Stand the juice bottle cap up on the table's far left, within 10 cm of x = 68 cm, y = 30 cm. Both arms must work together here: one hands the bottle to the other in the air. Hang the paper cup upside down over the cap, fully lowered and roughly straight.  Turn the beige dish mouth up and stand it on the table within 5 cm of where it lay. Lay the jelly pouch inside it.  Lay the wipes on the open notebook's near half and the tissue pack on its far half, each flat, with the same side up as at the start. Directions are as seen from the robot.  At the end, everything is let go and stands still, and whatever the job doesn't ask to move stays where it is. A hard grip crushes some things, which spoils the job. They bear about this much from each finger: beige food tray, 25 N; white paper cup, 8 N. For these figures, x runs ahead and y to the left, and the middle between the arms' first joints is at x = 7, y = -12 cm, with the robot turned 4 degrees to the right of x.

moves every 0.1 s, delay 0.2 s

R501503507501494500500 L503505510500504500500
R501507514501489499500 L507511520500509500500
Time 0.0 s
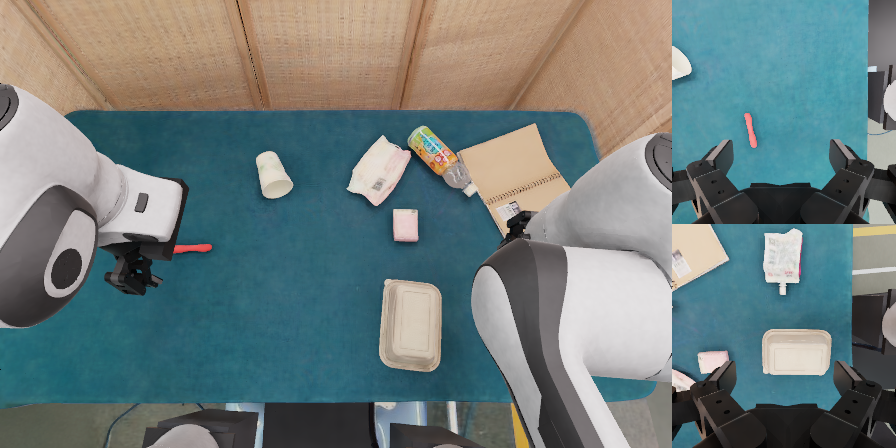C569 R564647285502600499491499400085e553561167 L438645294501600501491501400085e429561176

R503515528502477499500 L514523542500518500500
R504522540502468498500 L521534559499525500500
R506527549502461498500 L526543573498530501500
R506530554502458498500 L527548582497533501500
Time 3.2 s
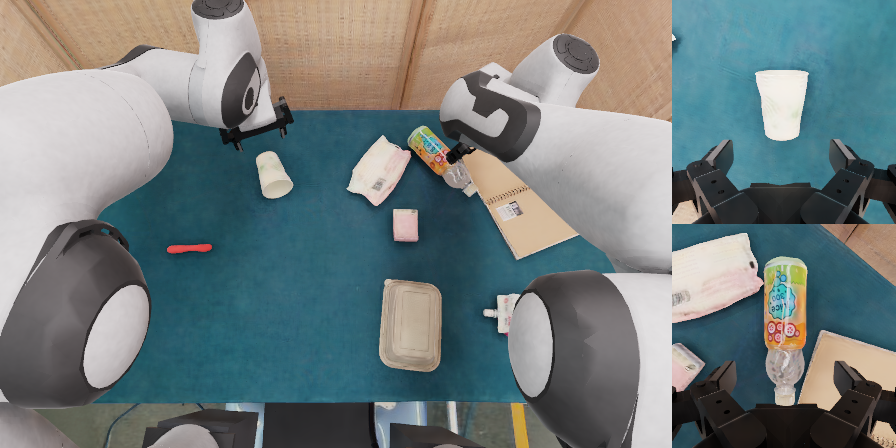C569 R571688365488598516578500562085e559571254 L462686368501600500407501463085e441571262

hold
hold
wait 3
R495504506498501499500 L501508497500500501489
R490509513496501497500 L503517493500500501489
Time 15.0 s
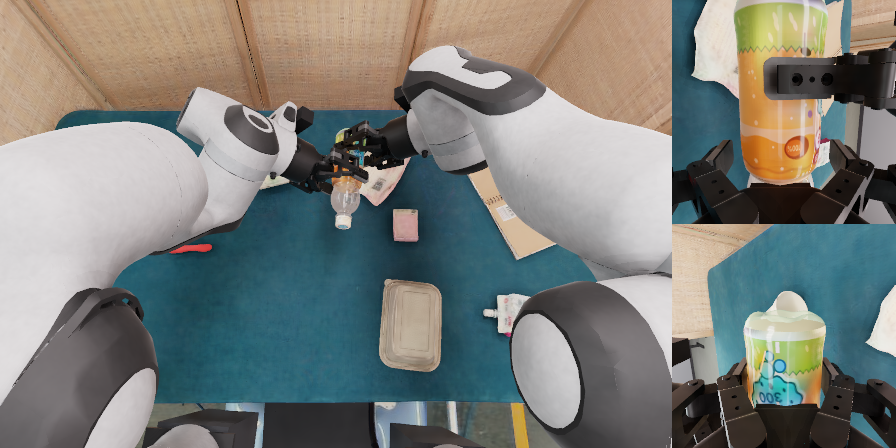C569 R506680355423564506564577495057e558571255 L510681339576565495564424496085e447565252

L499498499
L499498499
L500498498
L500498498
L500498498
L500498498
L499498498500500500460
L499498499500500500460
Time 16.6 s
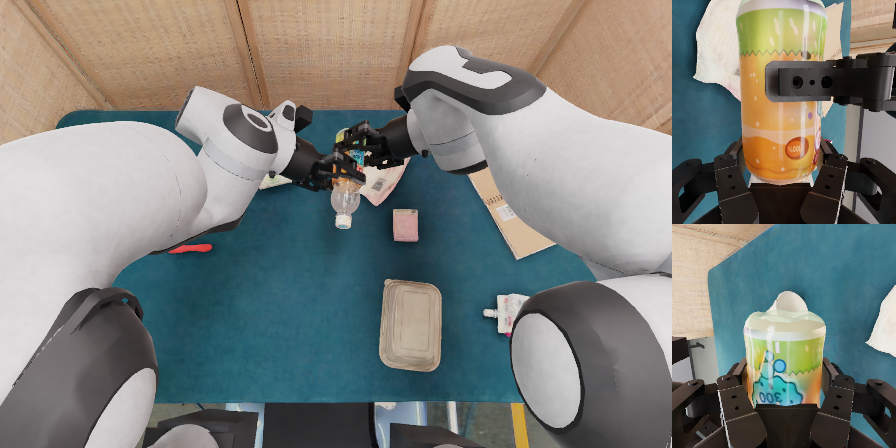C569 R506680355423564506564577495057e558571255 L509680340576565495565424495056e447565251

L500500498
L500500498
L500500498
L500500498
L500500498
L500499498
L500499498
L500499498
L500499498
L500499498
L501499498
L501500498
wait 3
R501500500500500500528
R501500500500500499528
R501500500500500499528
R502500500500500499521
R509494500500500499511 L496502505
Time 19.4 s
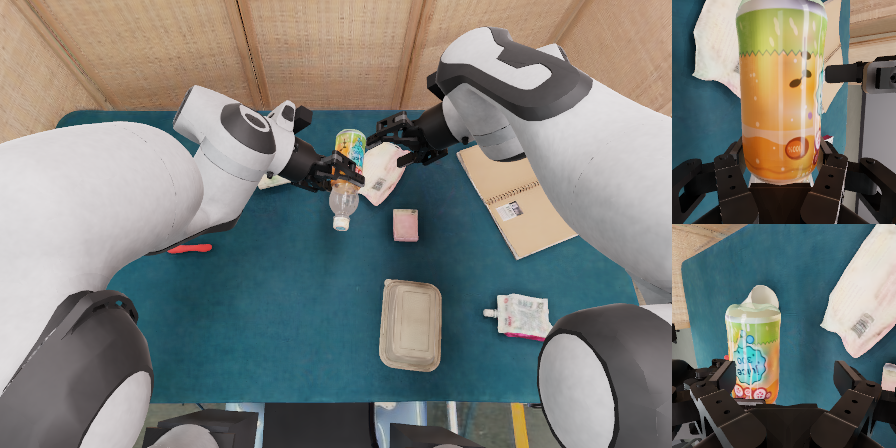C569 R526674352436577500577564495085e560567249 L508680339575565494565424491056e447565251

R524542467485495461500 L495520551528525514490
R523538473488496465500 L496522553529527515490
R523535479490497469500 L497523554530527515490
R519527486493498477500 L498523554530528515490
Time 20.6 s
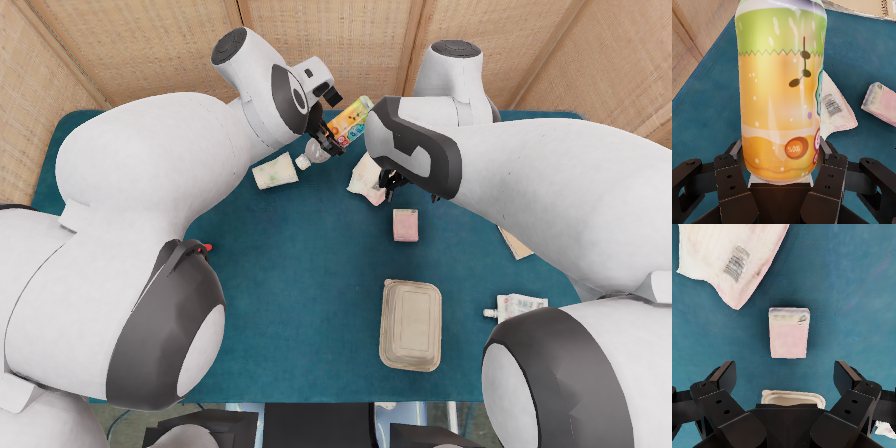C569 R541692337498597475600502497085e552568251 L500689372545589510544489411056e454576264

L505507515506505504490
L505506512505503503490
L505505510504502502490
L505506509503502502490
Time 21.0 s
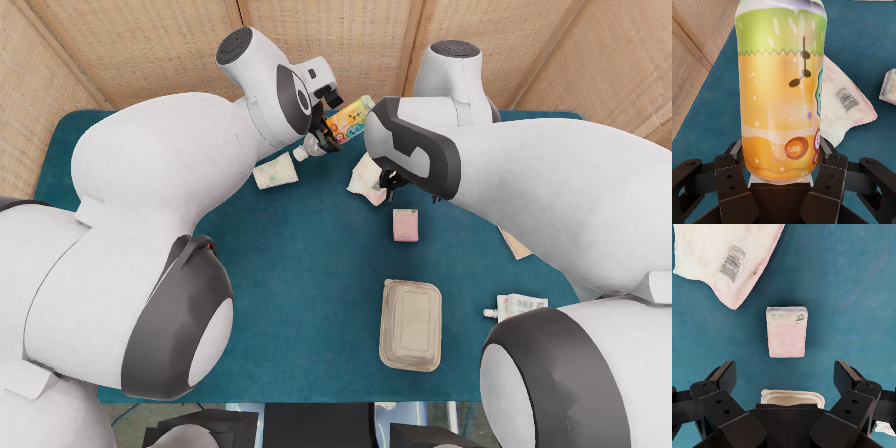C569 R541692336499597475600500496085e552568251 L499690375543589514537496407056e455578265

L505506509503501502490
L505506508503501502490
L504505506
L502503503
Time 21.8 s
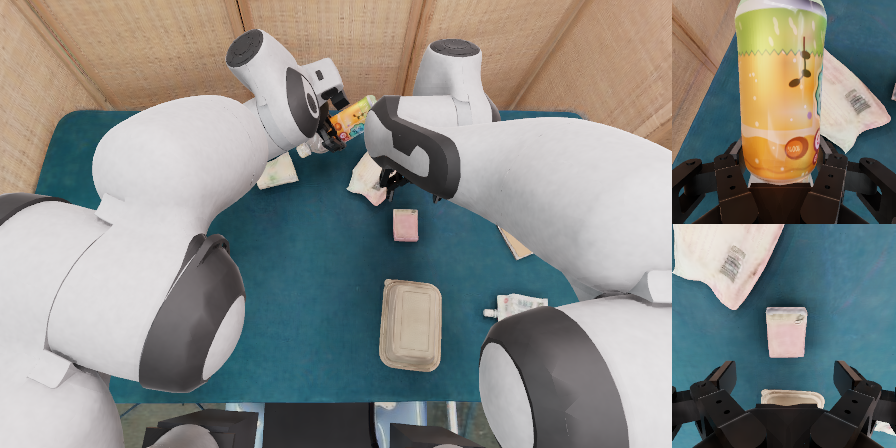C569 R541692337499597475600500496085e552568251 L501692378541590516535501406056e456580267

L500499498
L500499497
L500499497
L500499497
L500499497
L500499497
R500507499500499500485 L499508495498501502490
R501514499500500500485 L498517494497501505490
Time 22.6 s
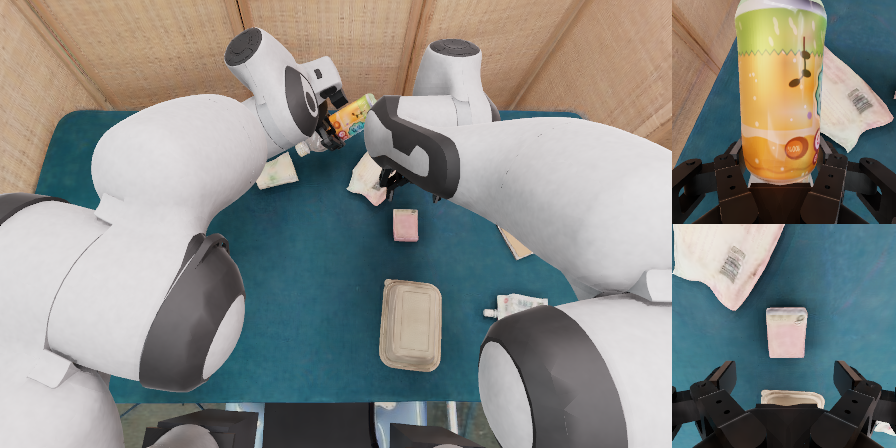C569 R541692337499597475600500496085e552568251 L501692378541590517536501407056e457581267

R501529497500500500488 L496533491495502509490
R502543496 L494547489494502513490
R501549495 L485547488493501514490
R501550493 L477541490493500514490
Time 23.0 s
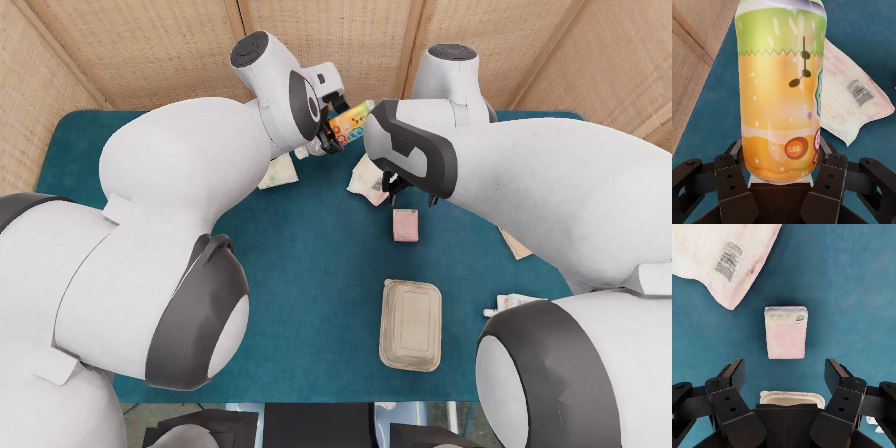C569 R541695336499596473600500496070e551570253 L500696376536592514533502406056e458582267

R501545492 L469528492494499514490
R500539492 L464517492494499513490
R500529493 L462511490495498511490
R499522494 L461509487496498509490
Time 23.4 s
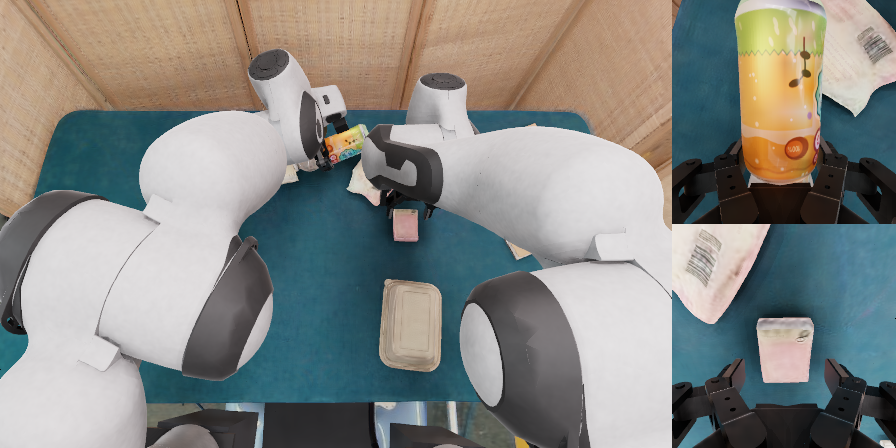C569 R542709334499596472600499496070e551574258 L493708373522597508531501405056e461586269

R499512496 L466508485497498505490
R499506498503499501500 L472505485497498503490
R498502499503499501500 L483501487
R498501499503499501500 L491497491
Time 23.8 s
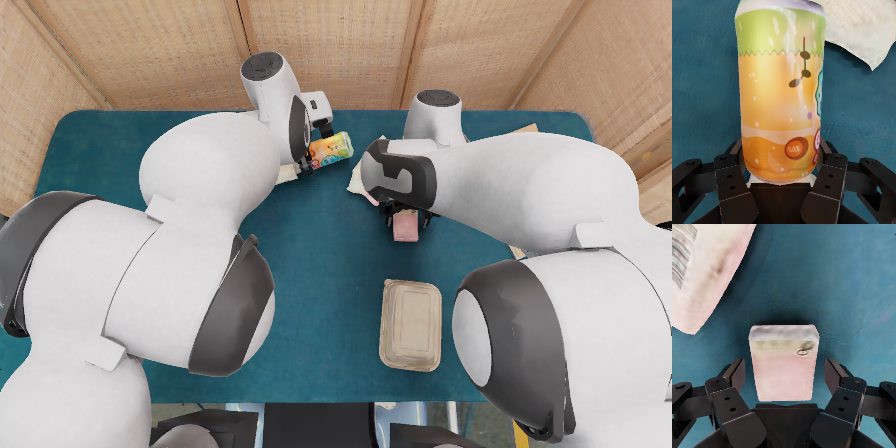C569 R542715333500596472600499496070e551577261 L482711371514599506531501405056e461586269

R498501499503499501500 L496495493
R498501499503499501500 L498495495
R499501498 L498496495
R499500497 L498497495
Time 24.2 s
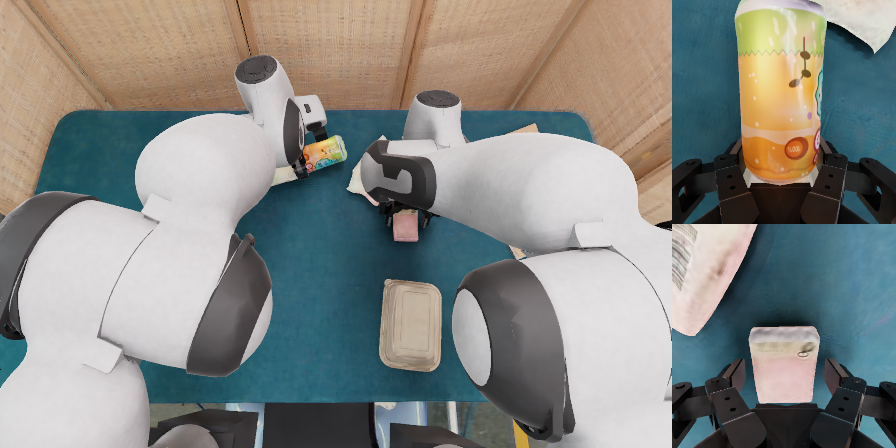C569 R542716333500596473600499496070e551577261 L480712369513599505532500405056e461585269

R500498497 L498497495
R501497498 L498498496
R502496499 L499498498
R502496500
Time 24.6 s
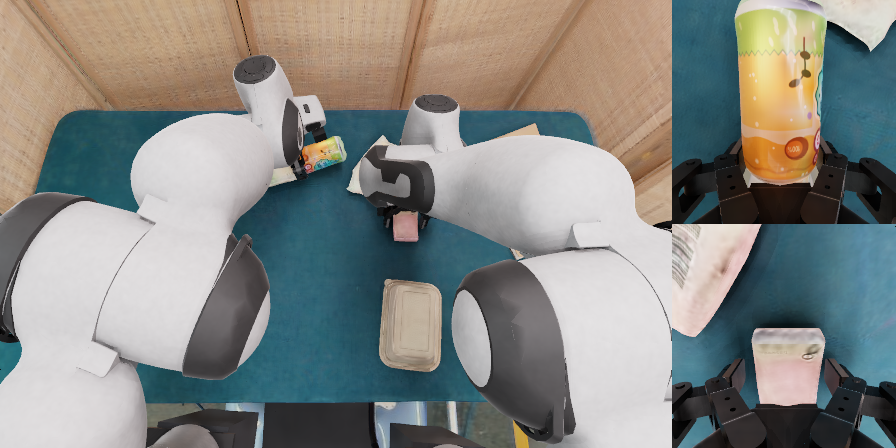C569 R541717333499597474600500496070e551577261 L479711368513599505532500405056e461584268

R501498500
hold
L501502501
L501502501
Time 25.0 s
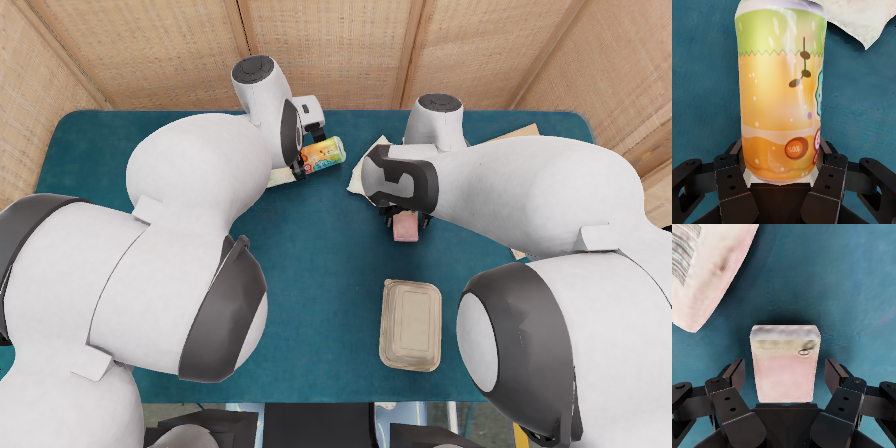C569 R542716332499597475600500497070e551576260 L479711368513599504532500405056e460584268

L500501501
L500501502
L500501502
L500501502
L501501502
L501501502
R500501501500501500460 L495492500498500507490
R500501501500501500460 L489484499496500513490
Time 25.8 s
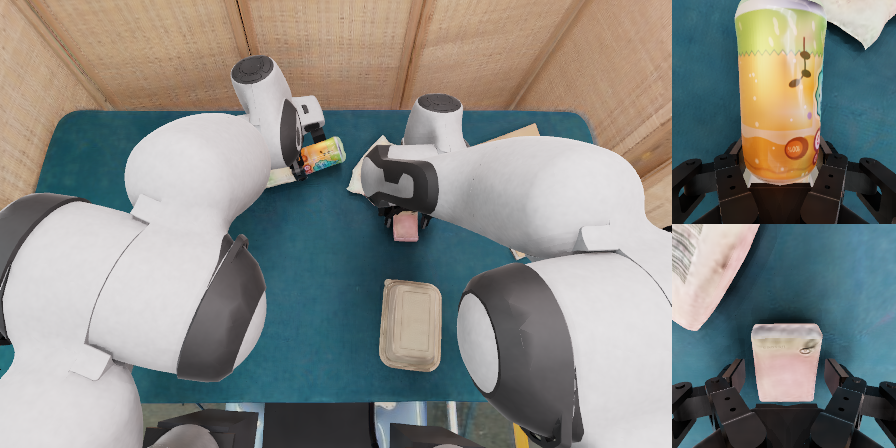C569 R542716332499597474600500497070e551576260 L479711368513599504532500405056e460584268

R500501501500501500460 L474469496493500524490
R500501501500501500460 L463457493490500532490
R500501501500501500460 L446450493489502538490
R500501501500501500460 L433448494490504541490
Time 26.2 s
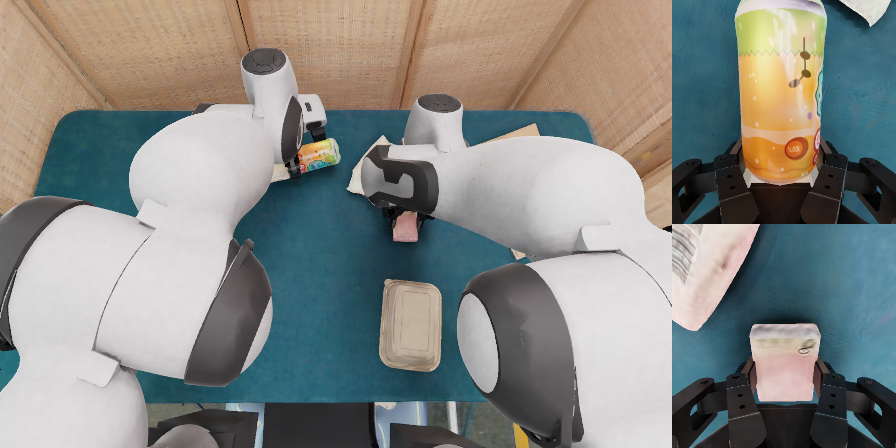C569 R542716332499597474600500497045e551576260 L474707367499600500529501404056e462583266

R500492501500503500460 L423452495491505542490
R500483501500506500460 L418456495491505543490
R502461502500515500490 L415463495492505543490
R504439503499522500490 L415468496493505544490
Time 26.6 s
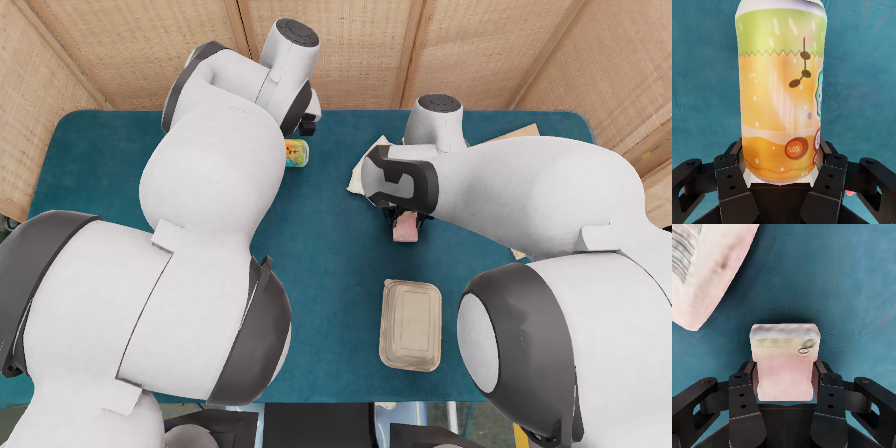C569 R542715332499597475600500496044e551575259 L453693365460591492521501402056e466582263

R522434512499529500490 L414475496495505544490
R539438522499533501490 L414480495496505544490
R556459531499533501490 L413484493497505544490
R566480536499532501490 L412486492498505544490
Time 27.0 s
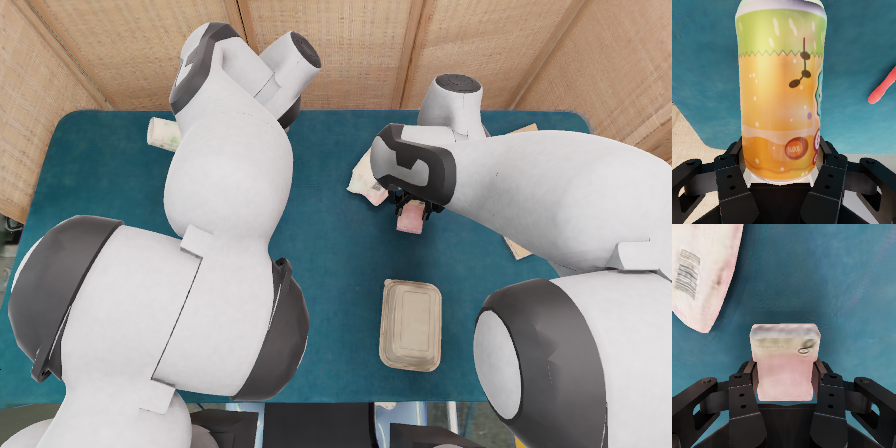C569 R545703335494597476597500476044e553572255 L426684364426567490513500401056e470586264

R568496539498531501490 L413487493500506543490
R566505543497530501490 L415488496501507542490
R564509547497529502490 L432497499501507535490
R563509550497529502490 L448505502502507529490
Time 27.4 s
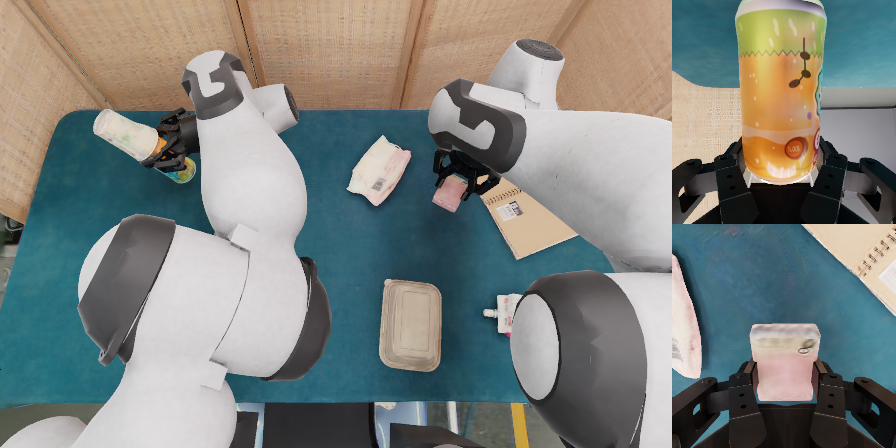C569 R566695345487597481584500446044e560572255 L398682360405531492507498400056e475595267

R564508552498529502490 L471513506503506520490
R565507553498529502490 L486517509503505514490
R561509551498527501490 L496515511504503509490
R557512549498525501490 L502511514504503506490
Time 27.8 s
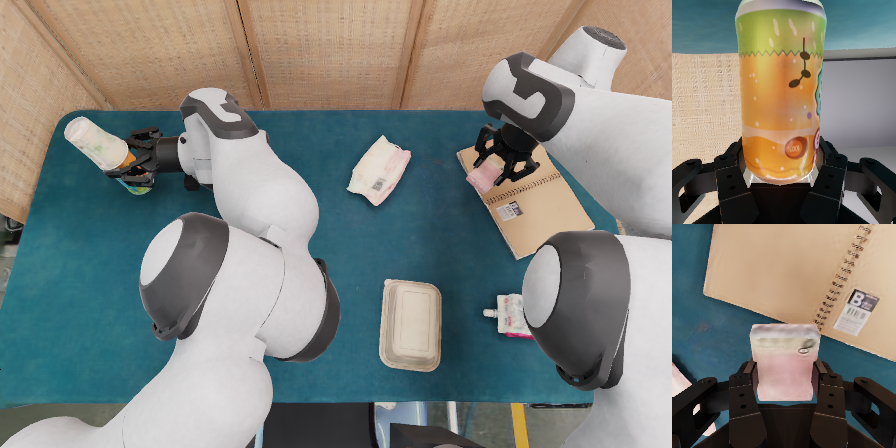C569 R587697357481597485565501424044e568582264 L381687357400506496503496400056e479608272

R542522541498520501490 L504505514505502503490
R530530534498515502490 L504502512505501502490
R515535525498509502490 L504502511505501501490
R506537518498506502490 L504502510505501501490
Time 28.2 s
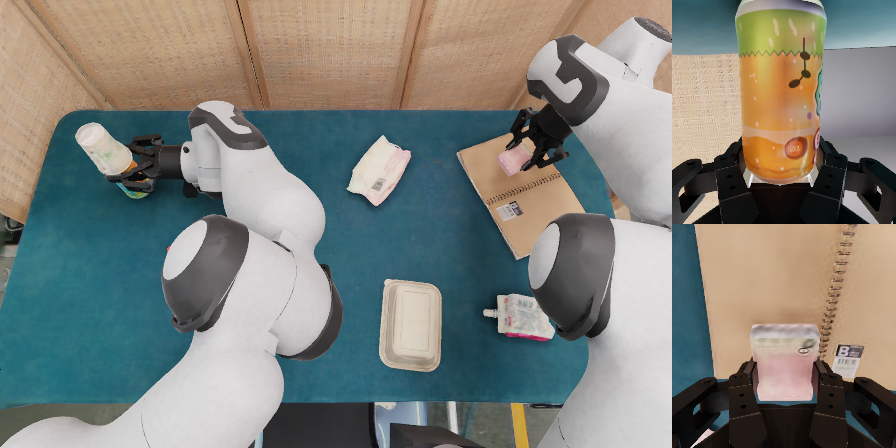C569 R606700368478597490544501410044e576594271 L380691357400501498502496400056e480615273

R499531514499503501490 L504502509505501501490
R496523511 L504502509505501501490
R496511510 L504502508504501501490
R497503511 L503502506
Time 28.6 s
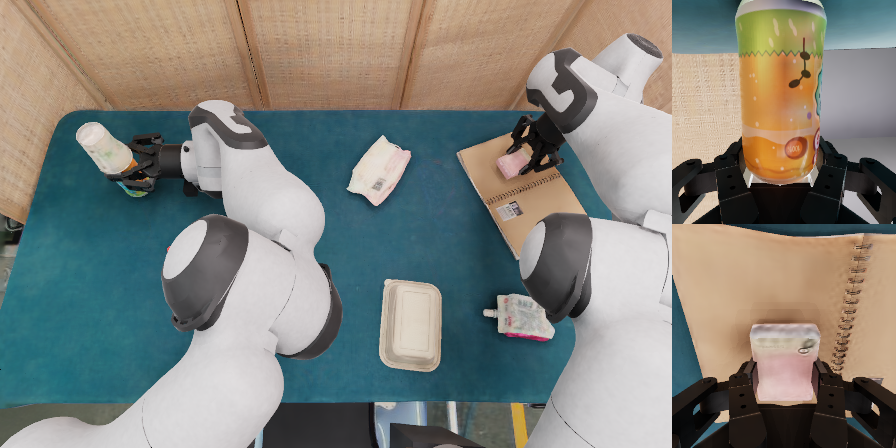C569 R609712371477597489540499408044e579605275 L380691358400501498502497400056e480615273

R496500510 L502502503
R496501509 L501502501
R496502508 L501502499
R496501508 L500502498
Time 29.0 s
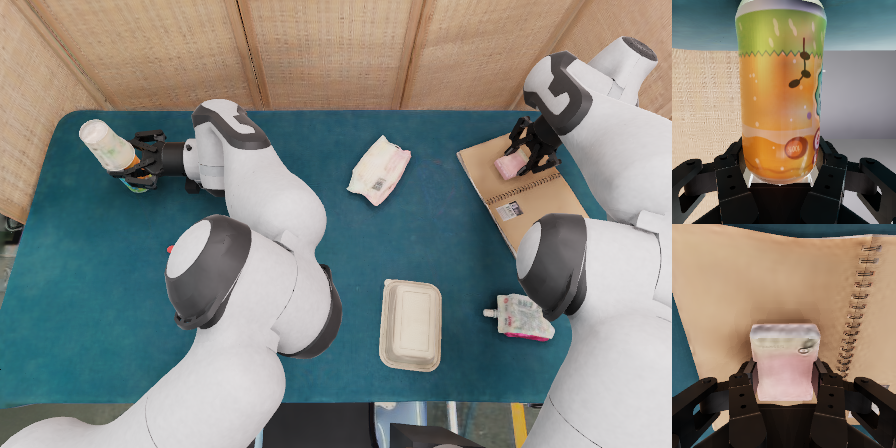C569 R609713371477597489540499408044e579607276 L381691360400500500500500400056e480616274

R496502507 L500502498
R497502504 L500502497
R497502502 L500502497
R498501500 L500502497
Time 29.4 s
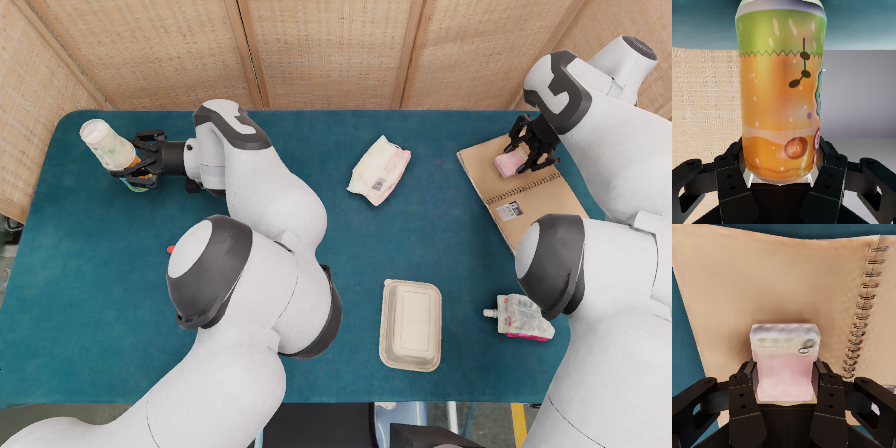C569 R609713373477597491539500408044e579608277 L381691360400499500500500400056e480617274

R498501499 L500502497
R499501498 L500502497
R499500498 L500502497
R499500498 L500502497
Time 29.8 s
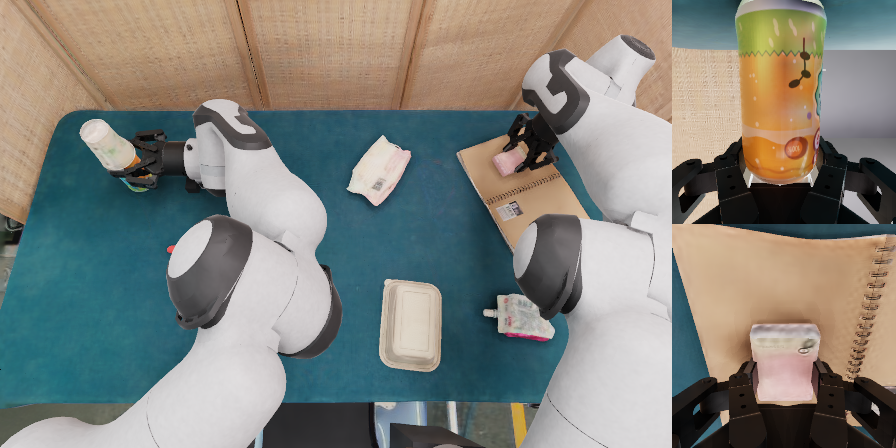C569 R608713374477597491538500408044e579608277 L381691360400499500500500400056e480617274

R499500498 L500502497
R499500498 L500502497
R500500498 L500502497
R500500498 L500502497
R501500498 L500502497
R501500498 L500502497
R501500498499500500529 L500502497500499499529
R501500499500500500529 L501502497500499499529
R501500499500500500529 L501502497500499499529
R502499500500500500521 L500500497499499499522
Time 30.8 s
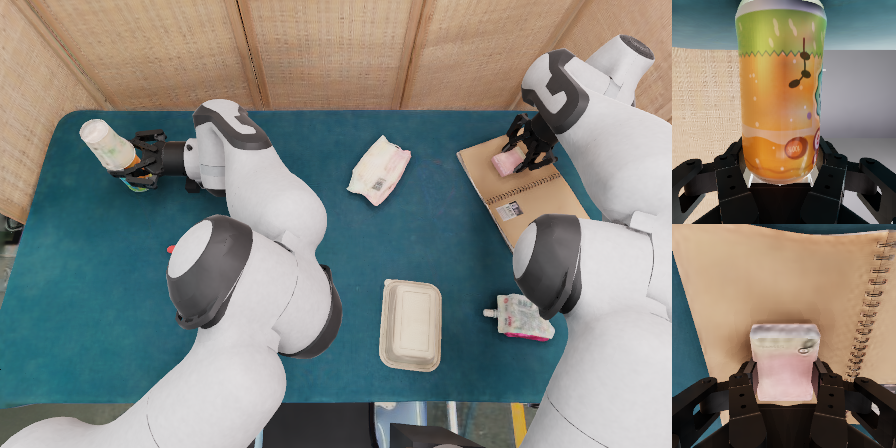C569 R608714373476597490539500408047e579609277 L381691360400500500500500400060e480617274

R502491501501500500511 L499496498499499500513
R502485502 L499494498
R501471502 L508493499
R500458501 L518494499
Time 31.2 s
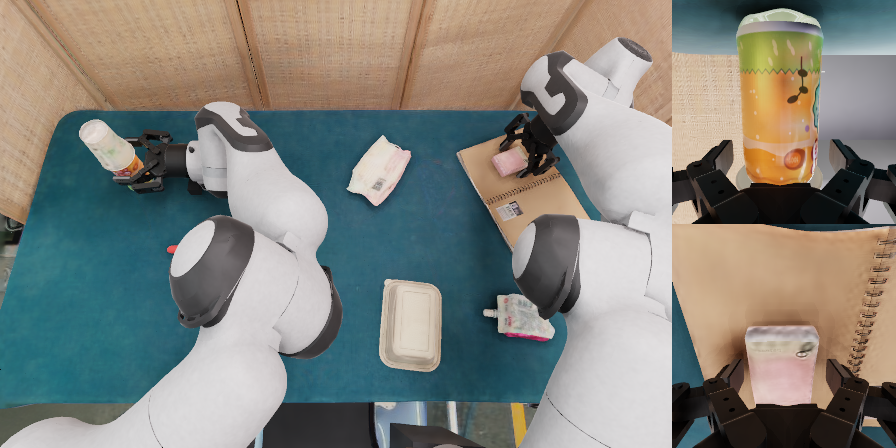C569 R608715373476597489538499408072e579609277 L381693360400500500500500400085e481618274

R490446501502498499500 L543493498499499498500
R480439501503496497500 L566493496499498496500
R462451501505491495500 L580492491501494485500
R447467498506488493500 L585490488502490473500
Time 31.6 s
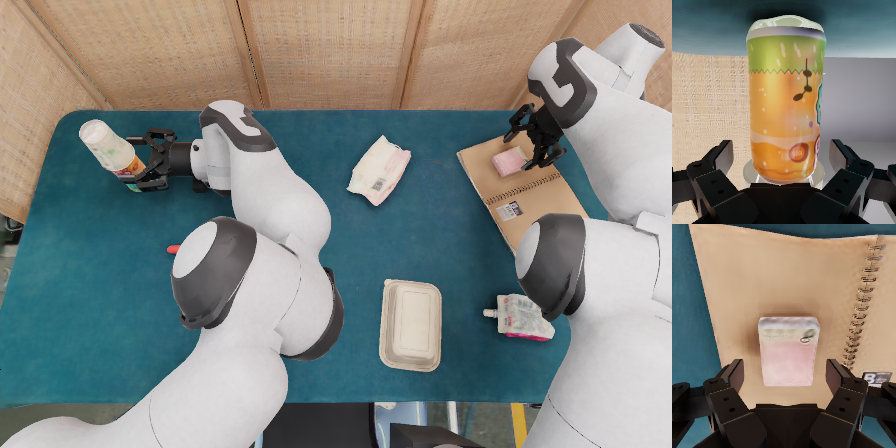C569 R608706375476597491539501408072e578605276 L386693361400501500500502400085e481617273

R438484496507485492500 L573486485503487463500
R435495496508484491500 L558483484503485457500
R435500495509483492500 L547482483503484454500
R437500494510482492500 L542484481503484453500
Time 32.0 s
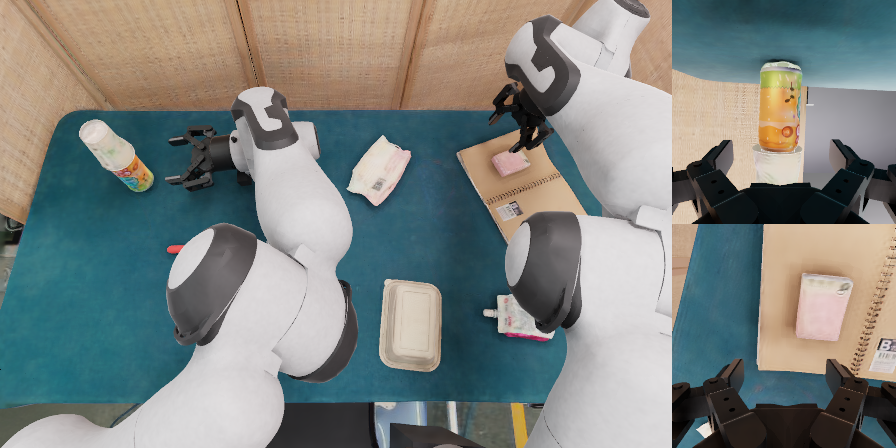C569 R593696379482598495548504412072e571596274 L410694360403524494508506400085e483608268

R440497495511481492500 L543487479503485453500
R441495495511481492500 L546490478504486453500
R440493496511481492500 L549492478504487454500
R439493496511481492500 L551494478505487454500
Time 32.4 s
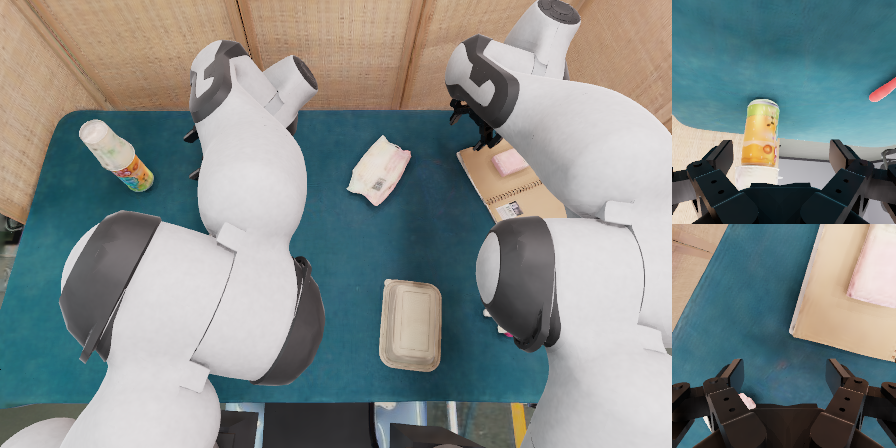C569 R573698381489599501561507421072e561591272 L423690359426564482527504404085e471589266

R440494497511481492500 L553495478505485456500
R441495498511481492500 L553496478506484457500
R450503497510484493500 L554498479505482458500
R458510497509486494500 L555499478505480459500
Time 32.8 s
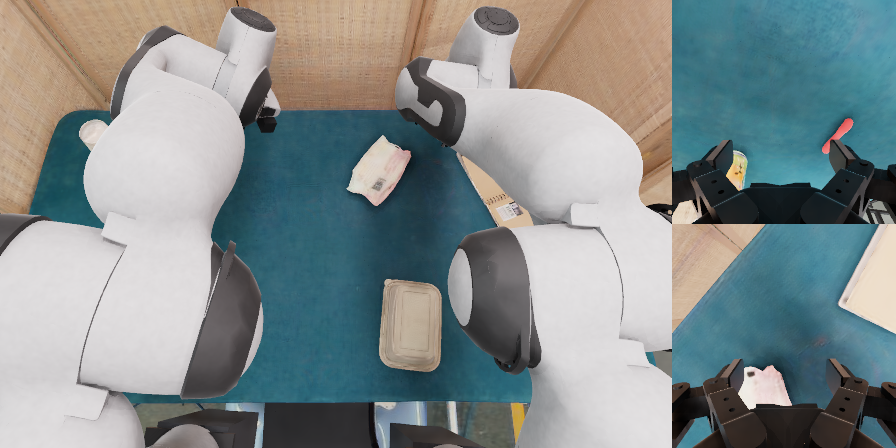C569 R554698383496600509573509433072e553587270 L438688356465591478543494410085e459578262

R473517496507490496500 L556501478504477461500
R485521496505493497500 L557502478503475463500
R494519498504496498500 L558504477502473466500
R499515499503497499500 L559506477500472468500
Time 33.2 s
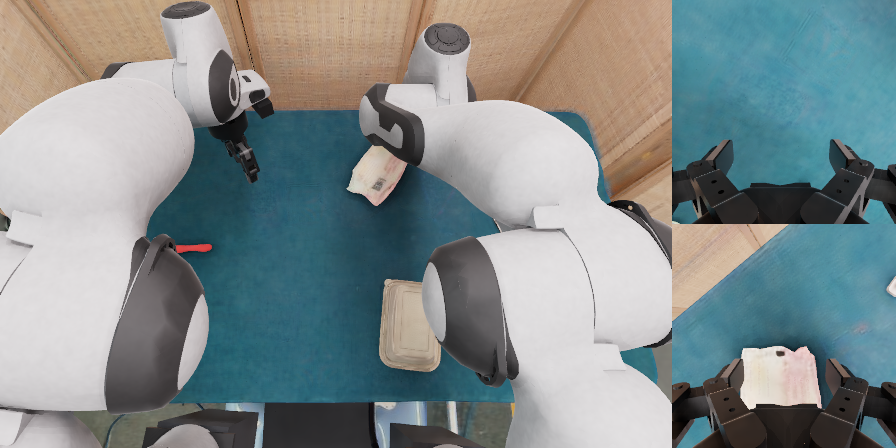C569 R541702383499599515581509443072e547587269 L454689353511597480558477422085e451572260

R499507500503497499500 L559508477498470470500
R498501500503498499500 L558510477497468471500
R498497501503498500500 L557512477495467474500
R498496501504498500500 L555513477493466475500
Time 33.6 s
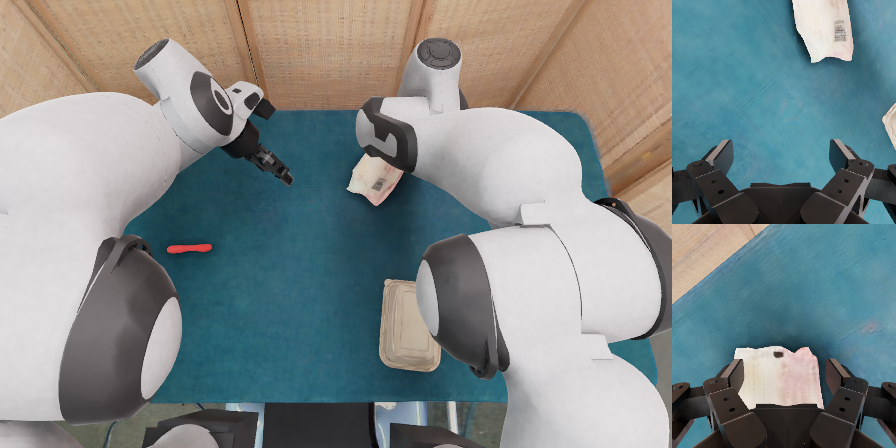C569 R541708382500599515582508443072e547589270 L473692351549587490569455443085e447570259

R498496501503498500500 L554514477491466477500
R498496501503498500500 L554516478489465479500
R498497499502498500500 L552519479488466480500
R498497497 L552521481487466481500
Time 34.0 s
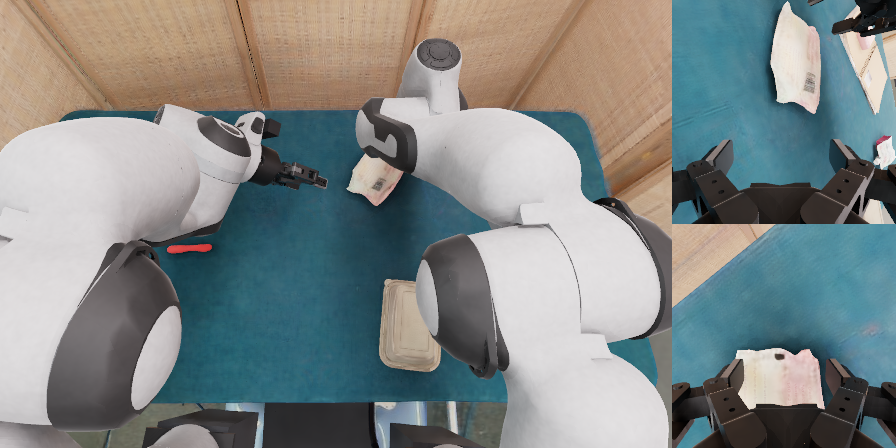C569 R541708383500599516582509444072e547589270 L491697347572569507568432475085e448571259

R499497496 L545521483488470484500
R500497496 L540520485489474486500
R500496497 L529515488492481490500
R500497498 L521511490495486493500
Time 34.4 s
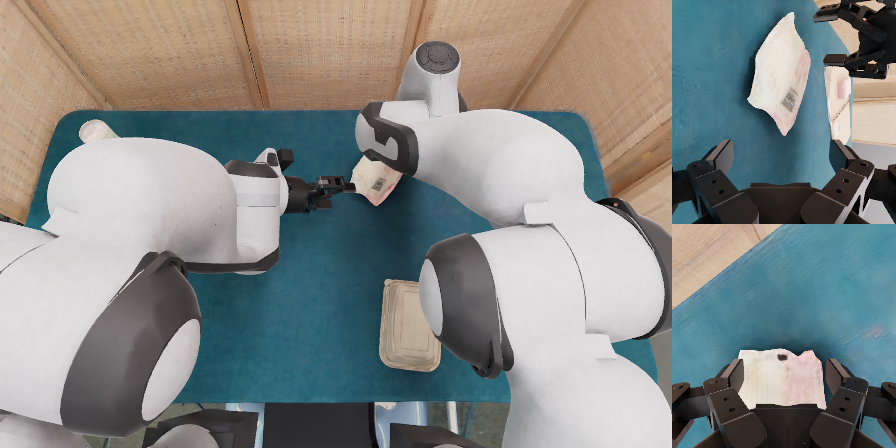C569 R541708383500598518583510445072e547589270 L507703343579555527555417508085e451573260

R500498499 L512506492497492497500
L506503493499497499500
L502501493
L501500494
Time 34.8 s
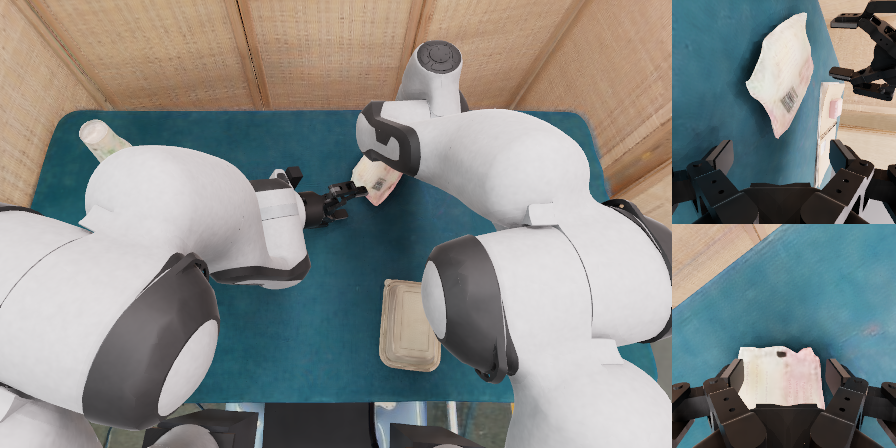C569 R541706382500598518583510445072e548588270 L513706342579550536545413522085e453575262

L501500493
L501500493
L502500494
L502499494
L502498496
L501498497
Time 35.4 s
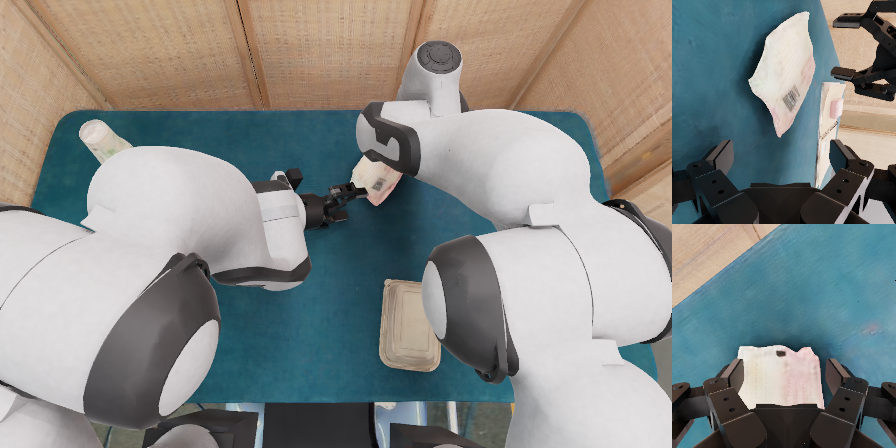C569 R541707382500598518583510445072e548588269 L513707341579550536545413522085e454575262

L500497499
L500497499
L499497500
L500498500
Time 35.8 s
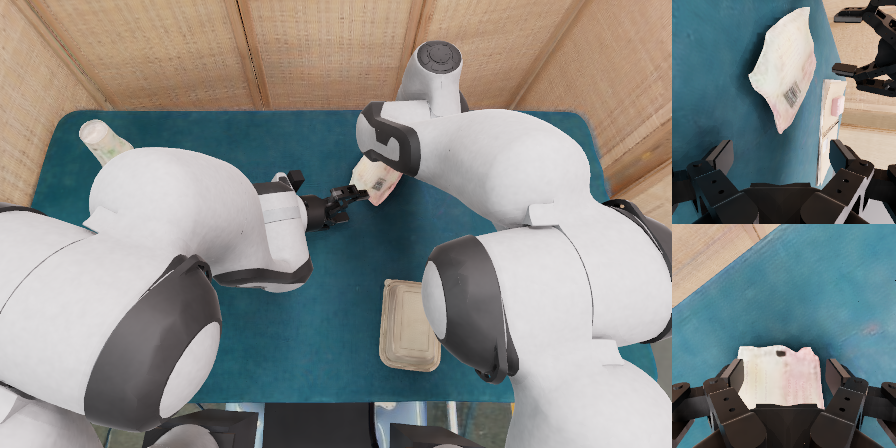C569 R541707382500598518583510445072e548588269 L514707340579550536545413521085e454575262

hold
hold
hold
hold
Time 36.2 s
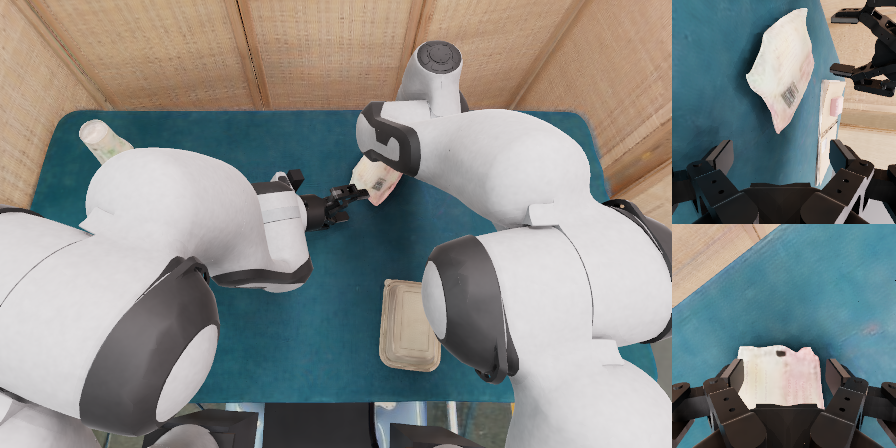C569 R541707382500598518583510445072e548588270 L514706340579550536545413521085e454574262

R500507501500500500460 L500500500500500500460
R500512501500500500460 L500500500500500500460
R500521501500500500460 L500500500500500500462
R499527502500500500469 L500500500500500500471
R499525504501500500479 L504506503500500500481
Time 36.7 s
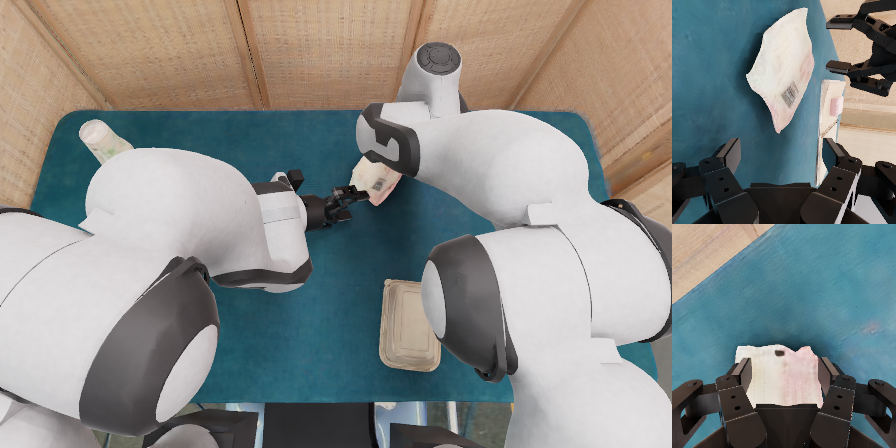C569 R541708382500599517583509445054e548588270 L514706340579550536545413521068e454574262

R499521506502500500490 L508511507500500500490
R498514507 L515517512
R498512506 L520523518
R498512506 L523522523
